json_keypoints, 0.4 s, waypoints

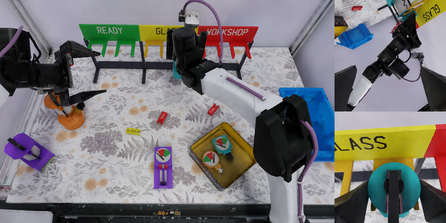R 574 -48 197, 96 -1 -26, -2 -100 -4, 70. L 380 200 277, 49 -63 -60, 85 17 50, 98. Camera 14 7 708, 50 0 -87, 1 -100 1
{"right": {"points": [458.3, -46.5, 228.9, 575.0, -2.9, 198.7, 573.1, -92.7, 195.5]}, "left": {"points": [321.4, 275.5, 349.0, 430.1, 210.1, 306.3, 329.9, 189.6, 246.7]}}

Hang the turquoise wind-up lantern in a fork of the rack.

{"right": {"points": [469.3, -47.0, 226.4, 584.8, -22.1, 194.1, 584.6, -71.6, 193.3]}, "left": {"points": [321.5, 275.5, 349.1, 430.3, 210.1, 306.5, 329.7, 189.6, 246.7]}}
